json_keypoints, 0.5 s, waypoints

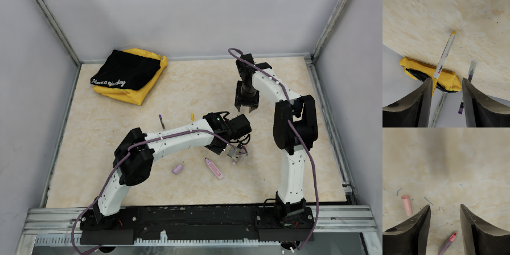R 418 -207 69, 25 -5 -97, -17 -98 1, 36. L 290 -35 113, 48 10 -87, -77 52 -37, 36. Camera -162 -26 962, 49 4 -87, 0 -100 -4
{"right": {"points": [388.3, -201.0, 185.0, 423.1, -179.2, 68.8, 413.3, -234.8, 69.1]}, "left": {"points": [231.9, -47.2, 217.2, 268.4, -20.6, 102.6, 311.2, -49.6, 123.0]}}

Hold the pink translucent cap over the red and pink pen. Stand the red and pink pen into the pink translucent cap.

{"right": {"points": [377.1, -176.2, 186.5, 411.8, -154.3, 70.2, 401.6, -210.1, 70.5]}, "left": {"points": [196.1, -59.2, 193.9, 228.4, -87.2, 78.4, 276.8, -80.9, 103.5]}}
